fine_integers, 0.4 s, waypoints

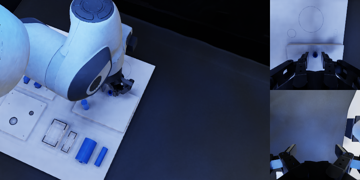R 322 -254 298, -3 0 -100, -100 0 3, 85. L 472 154 57, 0 -1 -100, -7 -100 1, 29. Camera 196 -13 787, 37 13 -92, 33 -94 0
32219,-25356,29843,22064,-22042,-337,8491,47220,15400,5711,31337,-1027,-36,2866

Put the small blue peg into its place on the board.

32220,-25355,29840,22064,-22041,-337,8495,47330,15375,4612,31326,-1030,-25,2860
